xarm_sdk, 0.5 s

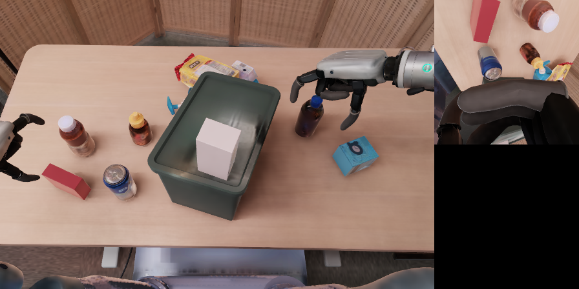R 351 -183 359, -56 38 -74, 52 85 5, 91, tips -34 73 129, -47 154 131, -46 75 91, -54 66 71, -70 67 55. L 304 376 266, 32 -46 -83, 94 1 35, 100, tips -2 66 138, 8 157 138, 18 75 88, 38 80 89, 57 85 83. Camera -1 -4 860, 48 1 -87, 3 -100 0
right.set_servo_cartesian([351.1, -183.1, 358.6, 176.2, -42.5, 151.1])
right.set_gripper_position(773)
right.move_thumb(-34.1, 72.9, 128.6)
right.move_index(-46.6, 153.6, 131.0)
right.move_middle(-45.8, 75.0, 91.0)
right.move_ring(-54.2, 66.4, 71.3)
right.move_little(-69.8, 67.4, 55.1)
left.set_servo_cartesian([304.0, 376.2, 265.5, 157.0, 26.0, 80.3])
left.set_gripper_position(850)
left.move_thumb(-1.6, 66.4, 137.6)
left.move_index(8.0, 156.9, 137.5)
left.move_middle(18.3, 75.0, 87.8)
left.move_ring(37.8, 79.6, 88.8)
left.move_little(56.5, 84.9, 83.4)

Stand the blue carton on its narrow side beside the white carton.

right.set_servo_cartesian([365.8, -228.2, 313.9, 175.4, -33.6, 145.0])
right.set_gripper_position(828)
right.move_thumb(-33.9, 73.7, 128.2)
right.move_index(-46.6, 152.8, 131.2)
